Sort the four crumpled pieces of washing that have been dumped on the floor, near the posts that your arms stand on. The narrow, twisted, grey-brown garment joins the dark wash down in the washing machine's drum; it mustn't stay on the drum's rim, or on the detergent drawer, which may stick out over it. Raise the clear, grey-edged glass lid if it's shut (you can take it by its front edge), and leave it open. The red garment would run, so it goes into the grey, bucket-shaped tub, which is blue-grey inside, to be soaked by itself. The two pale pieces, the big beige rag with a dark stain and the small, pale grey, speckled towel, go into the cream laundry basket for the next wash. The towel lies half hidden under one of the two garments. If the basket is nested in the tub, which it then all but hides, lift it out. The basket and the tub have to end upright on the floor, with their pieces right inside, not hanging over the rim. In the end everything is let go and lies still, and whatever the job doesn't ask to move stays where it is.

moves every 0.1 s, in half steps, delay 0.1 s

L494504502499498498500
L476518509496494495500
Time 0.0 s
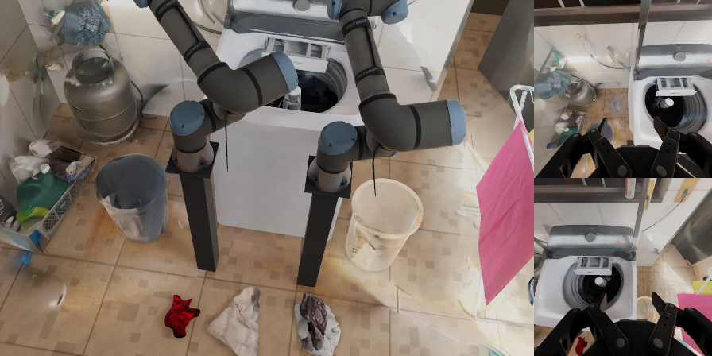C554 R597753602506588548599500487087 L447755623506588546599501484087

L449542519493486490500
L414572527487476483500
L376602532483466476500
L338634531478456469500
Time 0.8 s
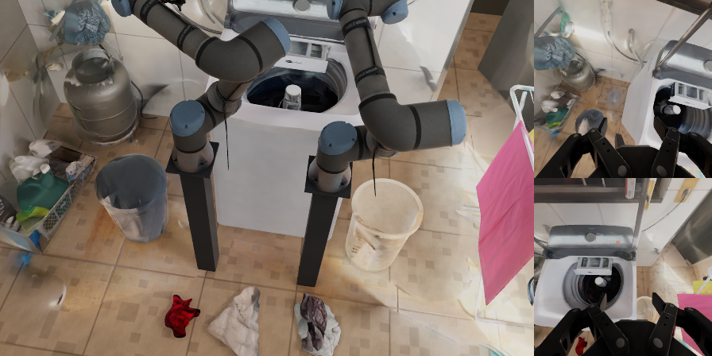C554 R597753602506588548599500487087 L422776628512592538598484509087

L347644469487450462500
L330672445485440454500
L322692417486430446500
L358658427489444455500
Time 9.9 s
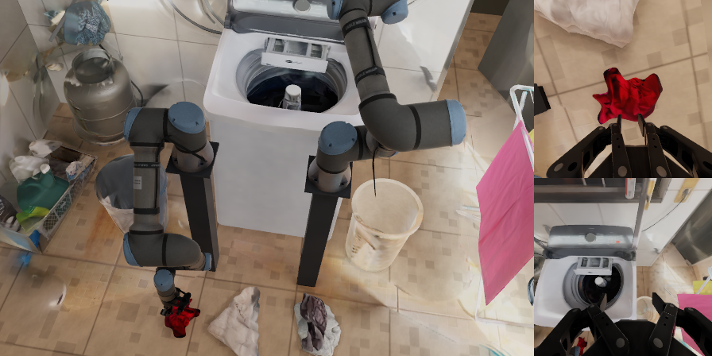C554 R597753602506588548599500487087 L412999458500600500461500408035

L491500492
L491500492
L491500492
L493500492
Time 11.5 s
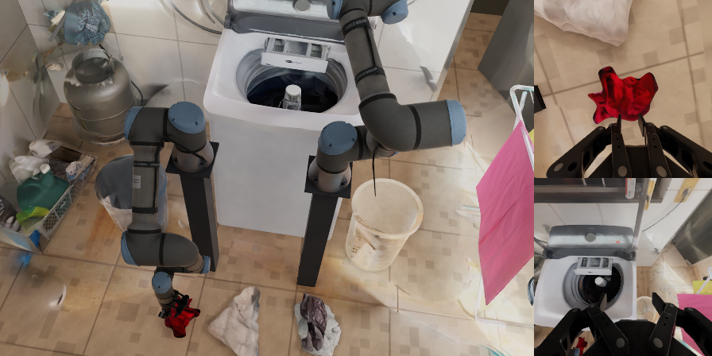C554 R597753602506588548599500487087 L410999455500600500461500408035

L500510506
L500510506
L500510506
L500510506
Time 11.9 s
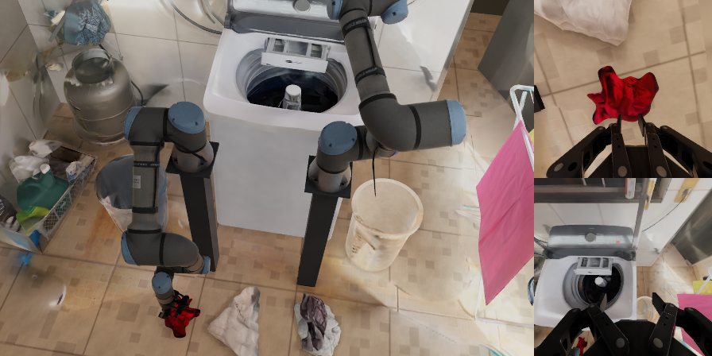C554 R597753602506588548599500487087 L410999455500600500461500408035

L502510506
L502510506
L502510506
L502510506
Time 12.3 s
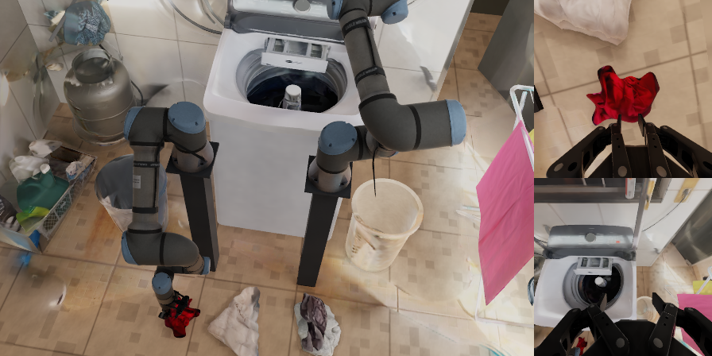C554 R597753602506588548599500487087 L410999455500600500461500408035

L502510506
L502510506
L500510506
L500510506
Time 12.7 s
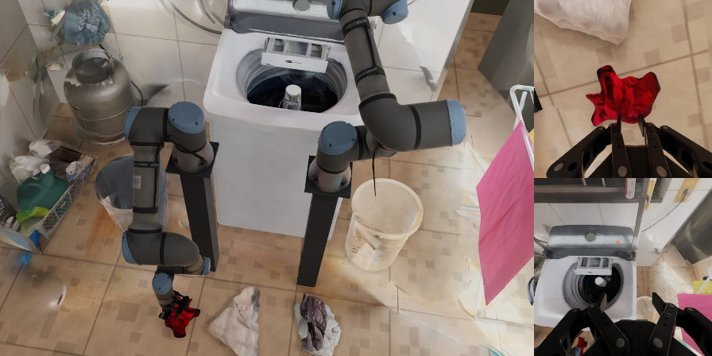C554 R597753602506588548599500487087 L410999455500600500461500408035

L500510506
L500510506
L500510506
L502510506
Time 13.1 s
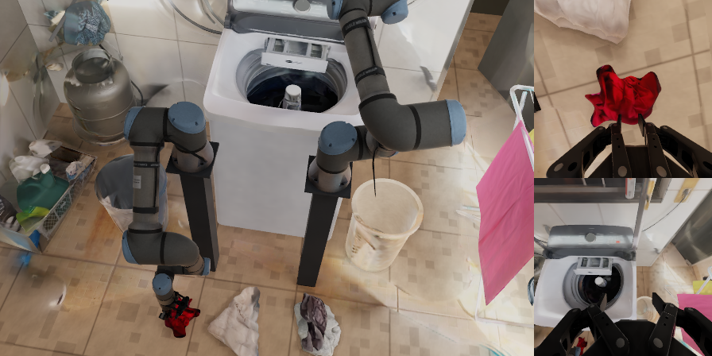C554 R597753602506588548599500487087 L410999455500600500461500408035

L502510506
L502510506
L502510506
L502510506
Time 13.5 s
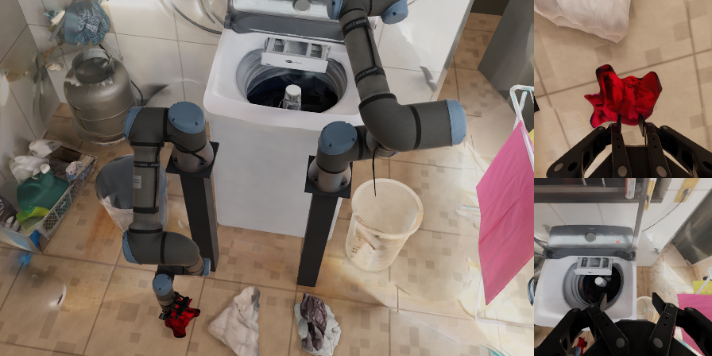C554 R597753602506588548599500487087 L410999455500600500461500408035

L502510506
L500510506
L500510506
L500510506
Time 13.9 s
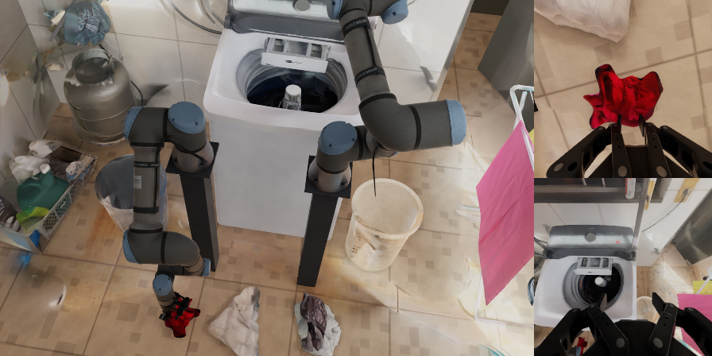C554 R597753602506588548599500487087 L410999455500600500461500408035

L500510506
L500510506
L502510506
L502510506
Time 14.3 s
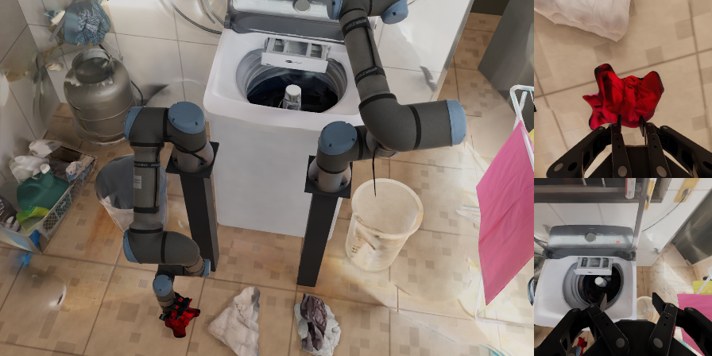C554 R597753602506588548599500487087 L410999455500600500461500408035

L502510506
L502510506
L502510506
L502510506
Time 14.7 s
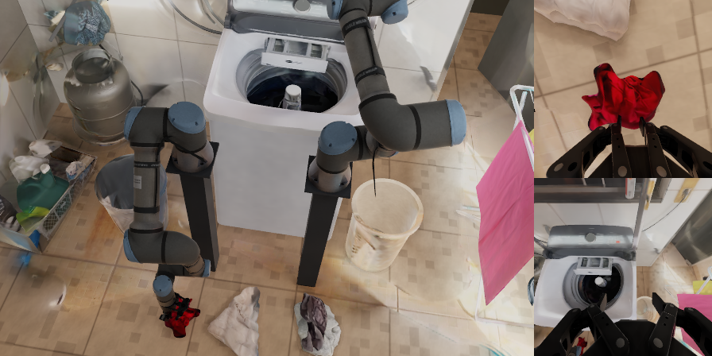C554 R597753602506588548599500487087 L410999455500600500461500408035

L500510506
L500510506
L500500500
L500500500
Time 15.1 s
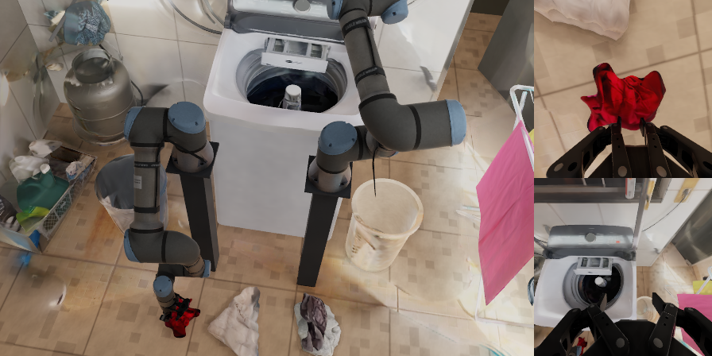C554 R597753602506588548599500487087 L410999455500600500461500408035

L500496500
hold
L501498502500500500490
L501500502500500500490
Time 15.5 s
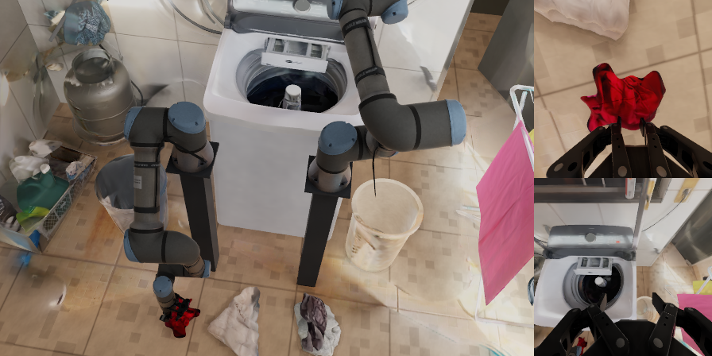C554 R597753602506588548599500487087 L410999455500600500461500408035

L501502502500500500481
L501504502500500500481
L501504502500500500479
L501506504500500500483
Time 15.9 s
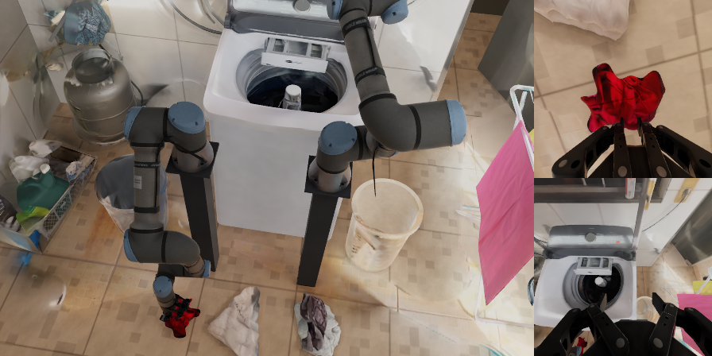C554 R597753602506588548599500487087 L410999455500600500461500408023

L499506504500500500480
L500506506500500500483
L499504504500500500485
L501504504500500500485
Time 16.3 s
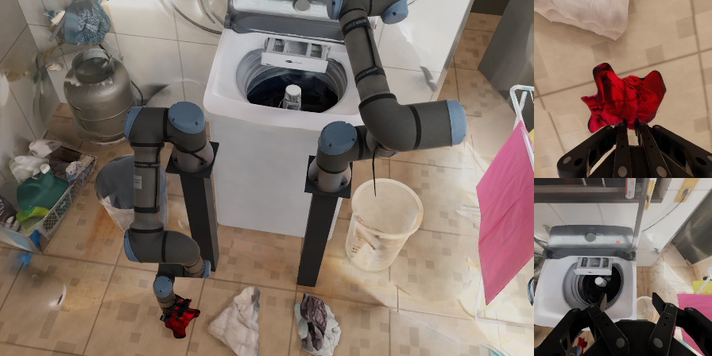C554 R597753602506588548599500487087 L410999455500600500461500408015

L501502504500500500485
L501502504
L501502504
L501502504
L501502504
L501502504
L501502504
L501502504
L499476504
L497450505
L489412512502508499490
L482380516502514499488
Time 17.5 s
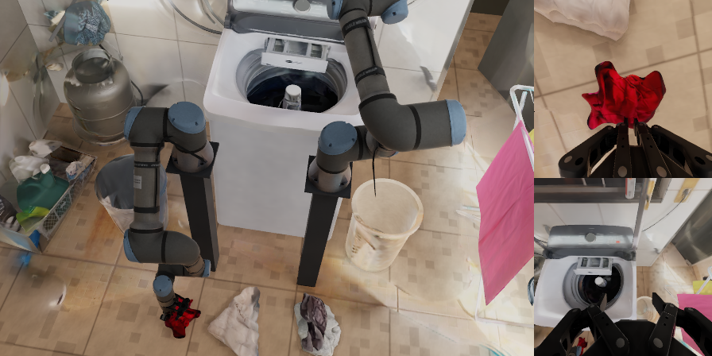C554 R597753602506588548599500487087 L410999455500600500461500408010

L466358533503526497492
L454346549503538497500
L446348564505548494500
L439352576505556494500
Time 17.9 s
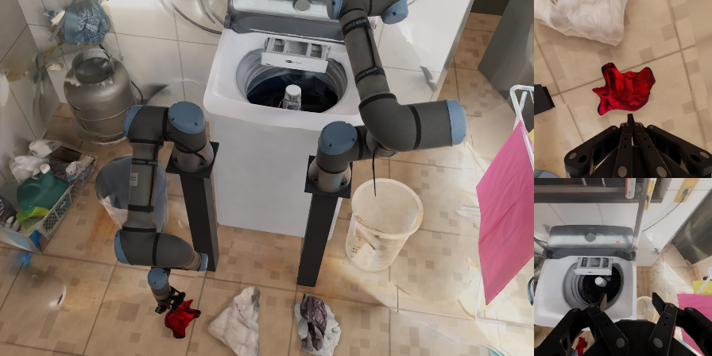C554 R597753602506588548599500487087 L406999459501600501452501412000

L439360582505560494500
L438366589505562494500
L441370590505564494500
L443372592505564494500
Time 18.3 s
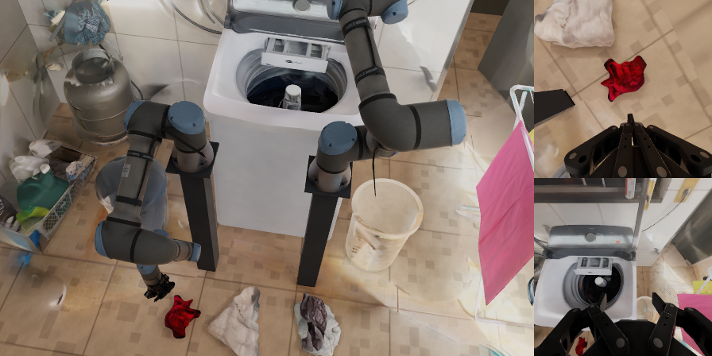C554 R597753602506588548599500487087 L399999468503600502433504426000

L446374593505564494500
L448374592505566496500
L448374592505566496500
L450372592505566496500
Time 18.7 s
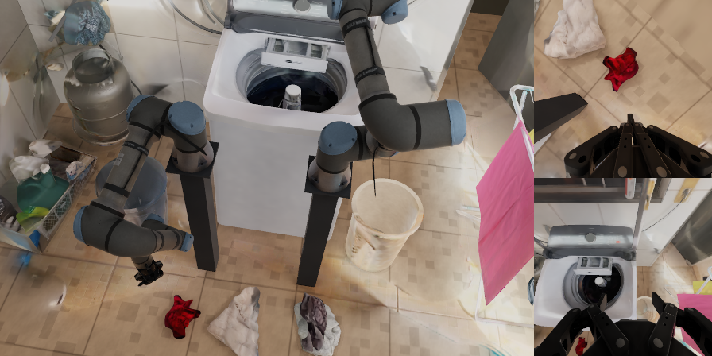C554 R597753602506588548599500487087 L392999479506600503416507447000

L448368594505566496500
L446366595505564496500
L445362597505564496500
L443358598503564497500
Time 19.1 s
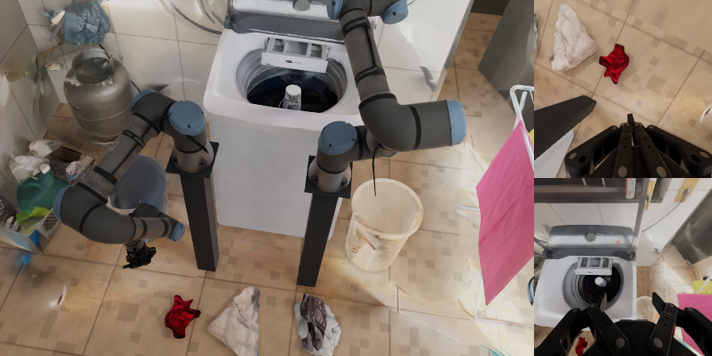C554 R597753602506588548599500487087 L385988490509600503405509471000

L442356602504564499500
L456390579504550499500
L455390582504550499500
L456390586504550501500
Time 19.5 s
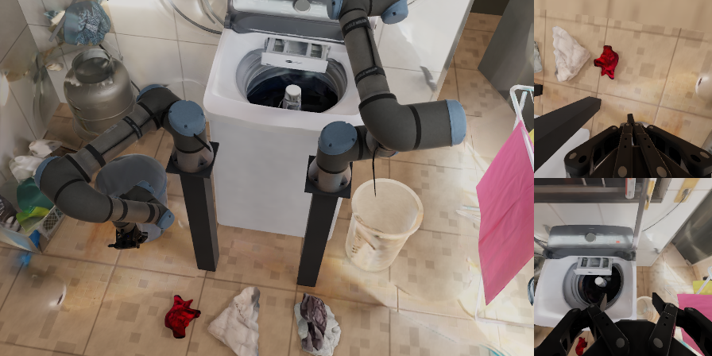C554 R597753602506588548599500487087 L379972501510599502401510496000

L451382598504556501500
L454378607502560501500
L456378615503562503500
L461384618503564503500
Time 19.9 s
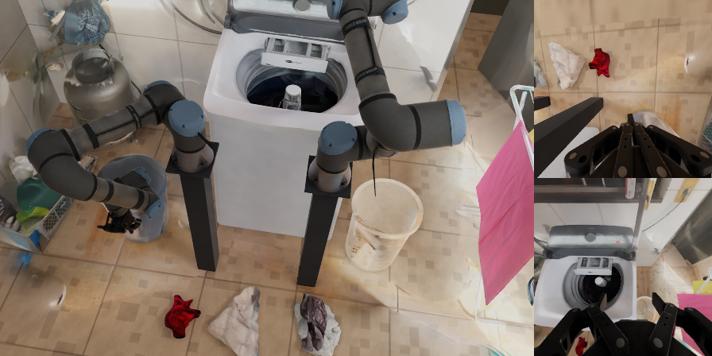C554 R597753602506588548599500487087 L373959512510599501402510519000

L468388620503564503500
L475396620503566503500
L481400620503566503500
L487404618501566504500
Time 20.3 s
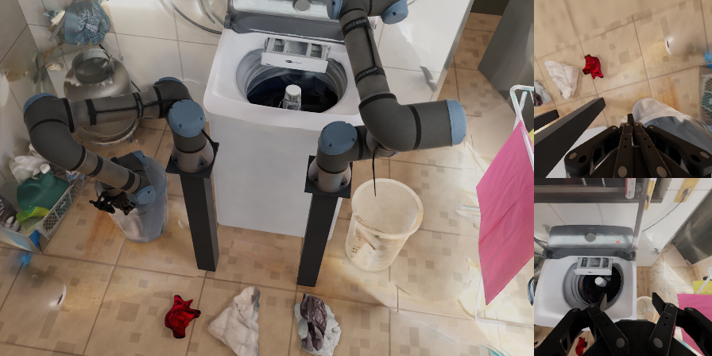C554 R597753602506588548599500487087 L368945526509600500411508544000

L491408619501566504500
L497410620501564504500
L502412622499564504500
L509414622500564506500
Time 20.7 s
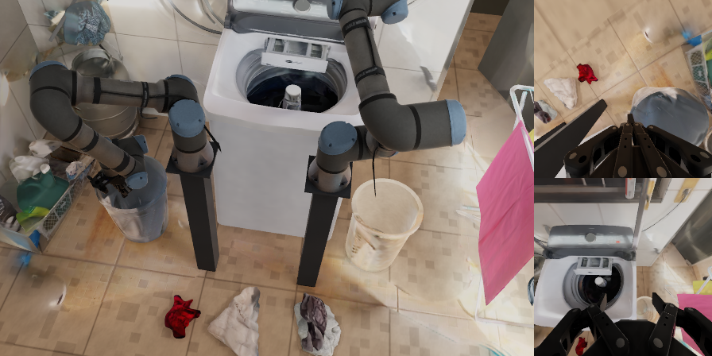C554 R597753602506588548599500487087 L367934540507600498426506566000

L513414623498564507500
L517414624496564509500
L522414625495564512500
L525412628494564514500
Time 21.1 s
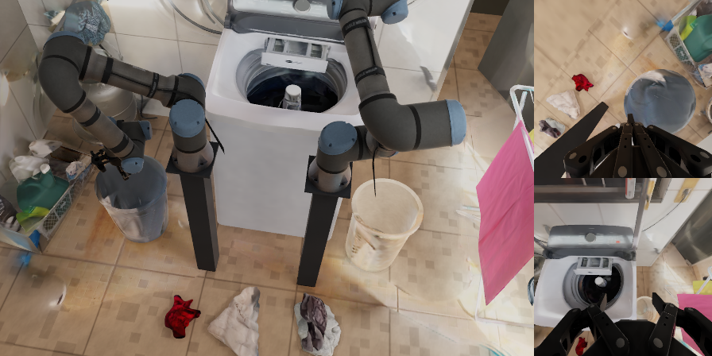C554 R597753602506588548599500487087 L368923555503600496446505584000

L527410630493562519500
L523432600494548514500
L516452568497532511500
L509474539498518507500
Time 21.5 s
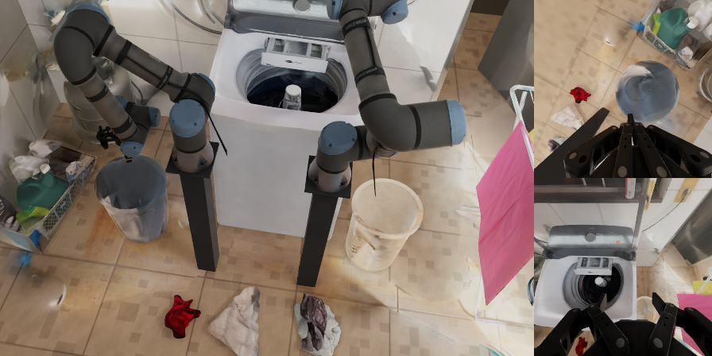C554 R597753602506588548599500487087 L370913569495600493467505594000

L506486519499510502500
L502494508
L501498504
hold
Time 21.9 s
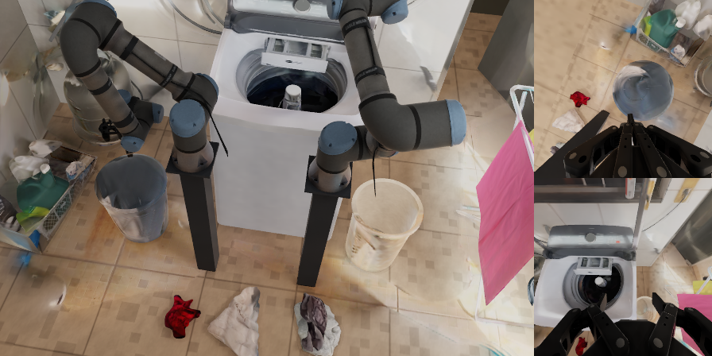C554 R597753602506588548599500487087 L371911573493600493473505596000

hold
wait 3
L495506491500496500500
L483524472501486498500
L471552442501474496500
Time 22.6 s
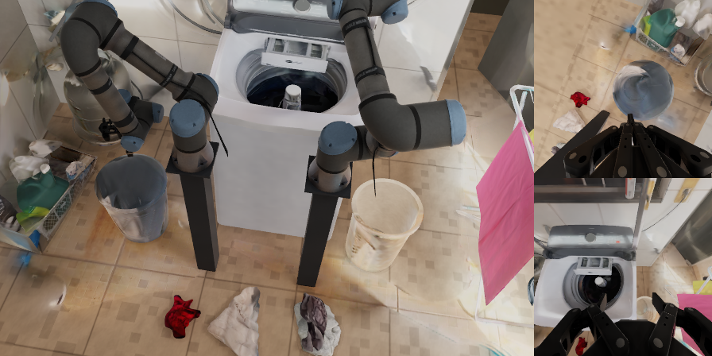C554 R597753602506588548599500487087 L371911573493600493473505596000

L456584407500458494500
L451620368502442491500
L456650334500428487500
L473678306502416487500
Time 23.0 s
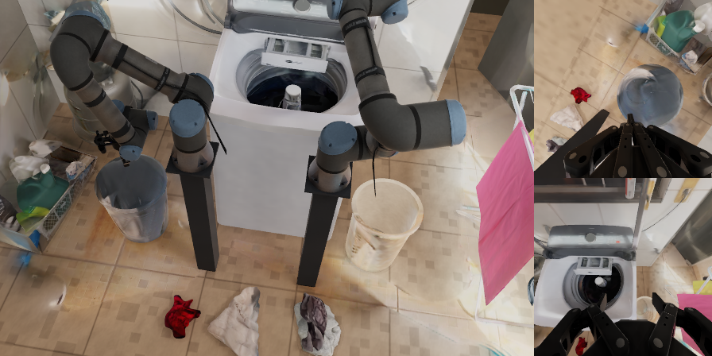C554 R597753602506588548599500487087 L366920563497600492459506591000

L488644343503432489500
L511656336505428488500
L537666335505424488500
L561682332506416486500
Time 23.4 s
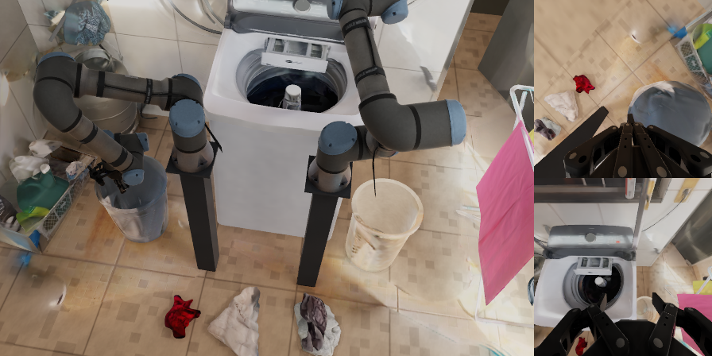C554 R597753602506588548599500487087 L364939542504600494433508574000

L558646371505434488500
L574648383505432488500
L586640402505436490500
L592636415505436490500
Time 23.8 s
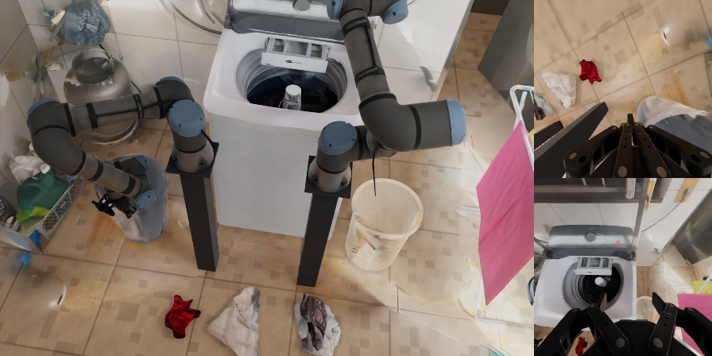C554 R597753602506588548599500487087 L370958524511599498415510551000

L589622434506442492500
L574594453505454494500
L551562475503470497500
L532536487501482498500
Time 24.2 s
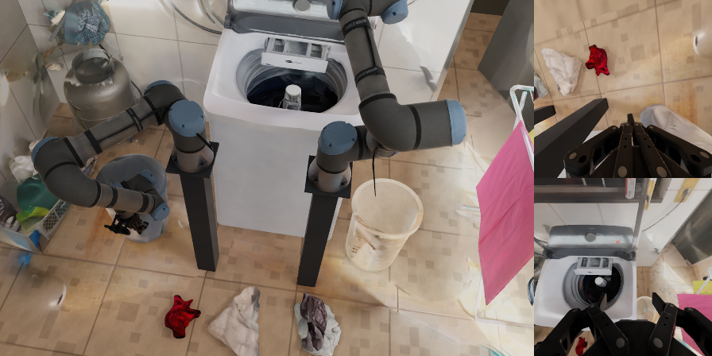C554 R597753602506588548599500487087 L381973515514599503405513529000

L515518496502490499500
L508510498
L504504499
hold
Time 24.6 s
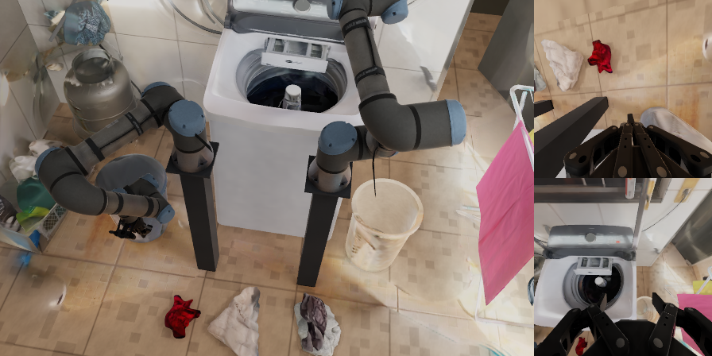C554 R597753602506588548599500487087 L383976514515599505404513524000

hold
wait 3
L498508494500498500500
L497530474498490501500
L495566441497476503500
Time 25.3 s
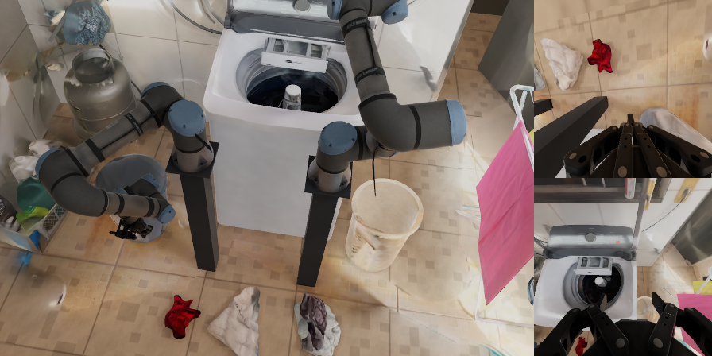C554 R597753602506588548599500487087 L383976513514599505404513523000

L499606404497460505500
L507646367495444506500
L523680337494428508500
L523648366495442506500
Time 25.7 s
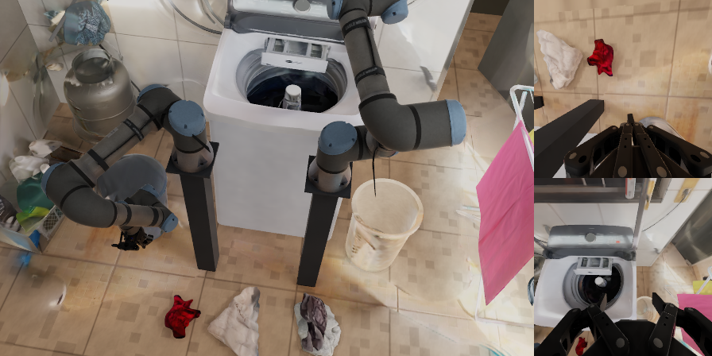C554 R597753602506588548599500487087 L383987503512599506401511509000

L542664352494434508500
L565674344494428508500
L591692332492418509500
L578654367493432506500
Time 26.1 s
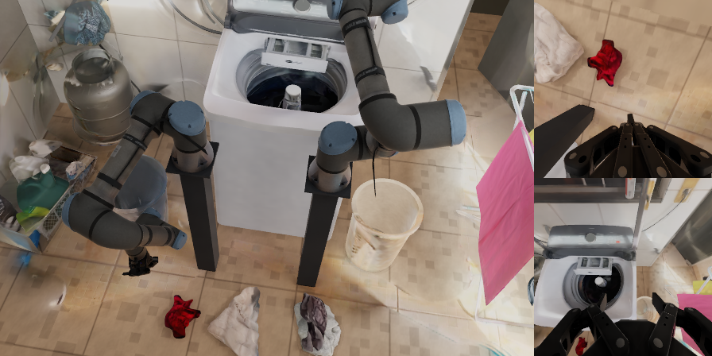C554 R597753602506588548599500487087 L387999485507600506402508481000

L595656370492430507500
L609652381491428505500
L621652388491428505500
L625642401491430505500
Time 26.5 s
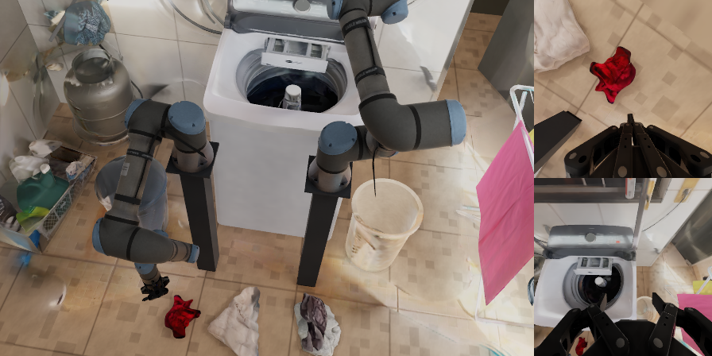C554 R597753602506588548599500487087 L398999468503600504412504452000

L613620423493438504500
L589590447495454504500
L559558468496470501500
L534534482498482501500
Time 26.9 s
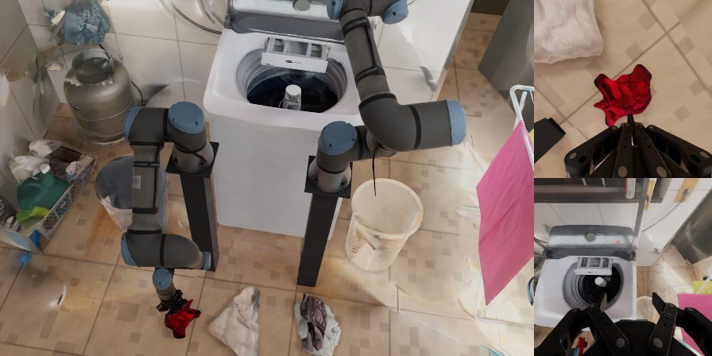C554 R597753602506588548599500487087 L412999458500600501427501431000

L518516491500490500500
L509508495
L504504499
hold
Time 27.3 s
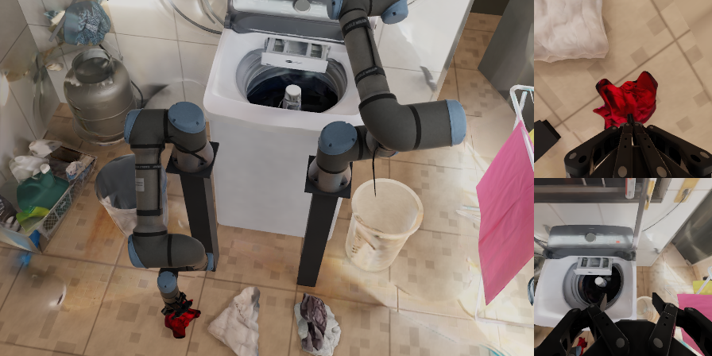C554 R597753602506588548599500487087 L415999457500600500431500427000

hold
hold
hold
hold
L499500498495512497535
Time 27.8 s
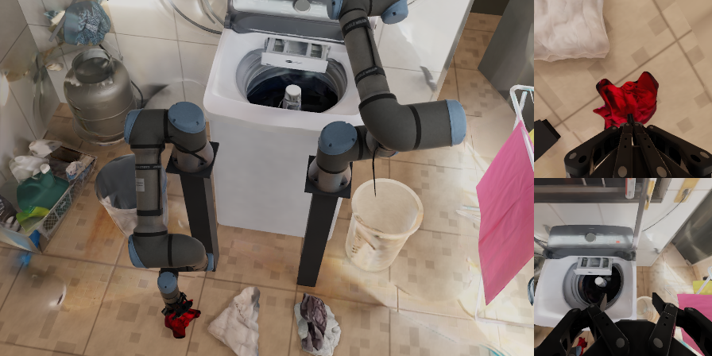C554 R597753602506588548599500487087 L415999457500600501432501427000

L499502496493524496535
L499504496490530495535
L496506495490536493535
L496506495488538493525
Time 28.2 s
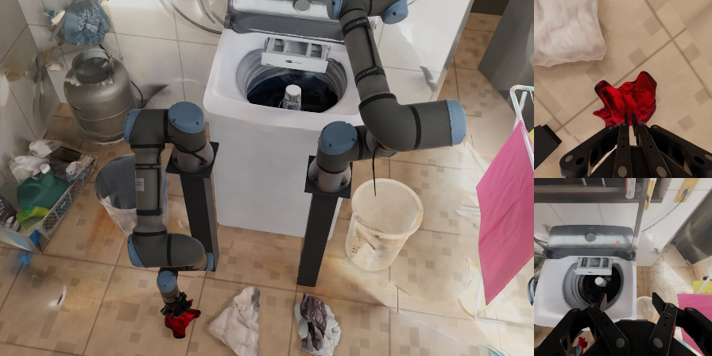C554 R597753602506588548599500487087 L415999456501600499427500432018

L496506495488540493510
L496506495488542493500
L497506497488542493500
L497506497488542493500
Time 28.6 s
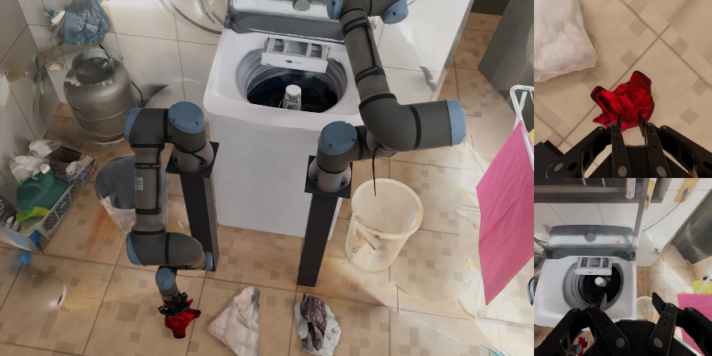C554 R597753602506588548599500487087 L415999456503600493417499445035

L497506497487542491500
L496506495487542491500
L496506495487542491500
L499504496490532495500
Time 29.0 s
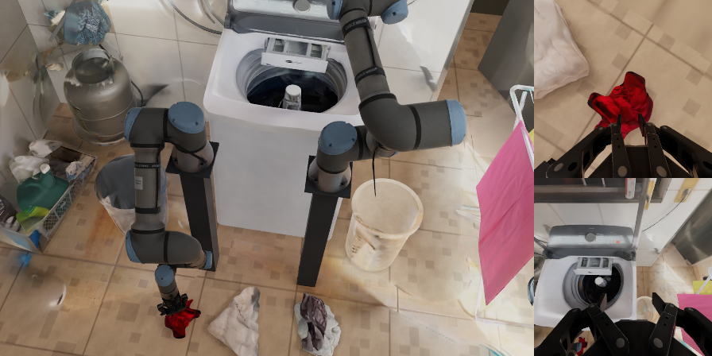C554 R597753602506588548599500487087 L414999455505599487408499460035

L499502496494522495500
L499500498497512497500
L499500498498506499500
hold
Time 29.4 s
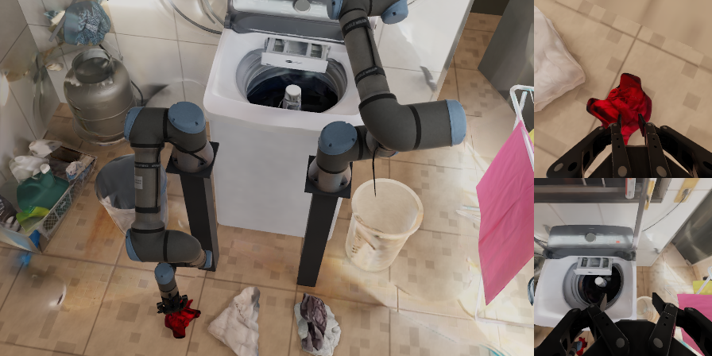C554 R597753602506588548599500487087 L414999455505599484405500470035

L500502500
L500504500
L500506500
L500506500
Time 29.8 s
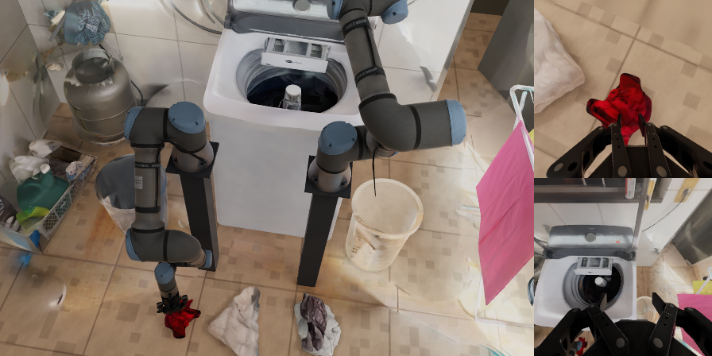C554 R597753602506588548599500487087 L414999455505598483404500471035

L500508500
L500508500
L500508500
L500508500
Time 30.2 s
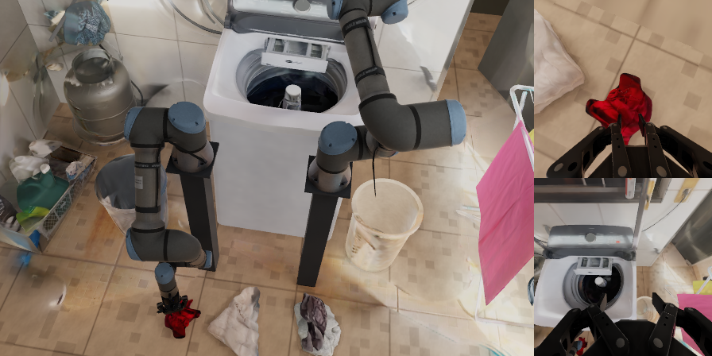C554 R597753602506588548599500487087 L414999455505598483404500471035

L500508500
L500508500
L500510500
L501510502
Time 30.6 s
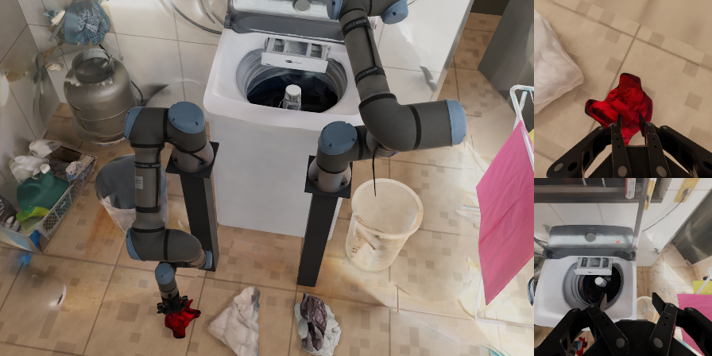C554 R597753602506588548599500487087 L414999455505598483404500471035

L501510502
L501508502
L500508500
L500508500
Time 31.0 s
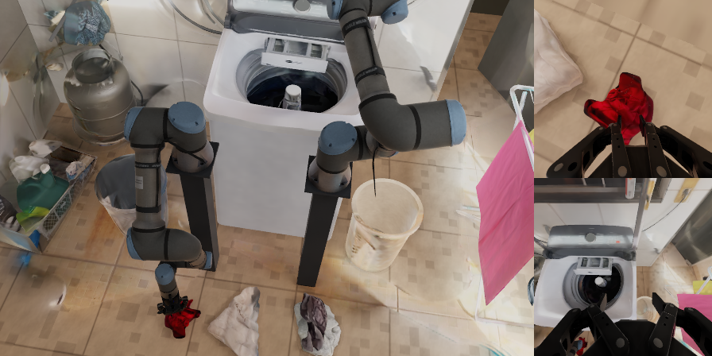C554 R597753602506588548599500487087 L414999455505598483404500471035

L500508500
L500508500
L500510500
L501510502
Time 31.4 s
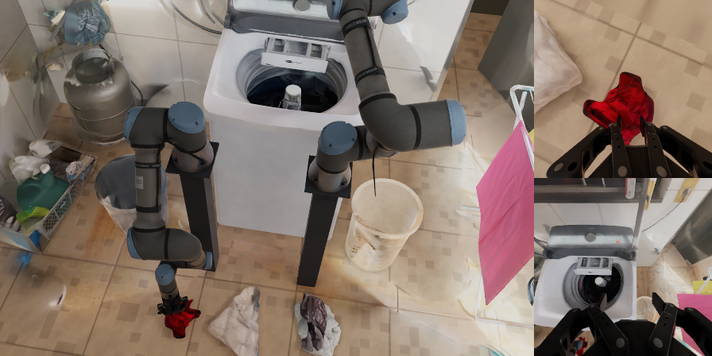C554 R597753602506588548599500487087 L414999455505598483404500471035

L501510502
L501508502
L500508500
L498508501
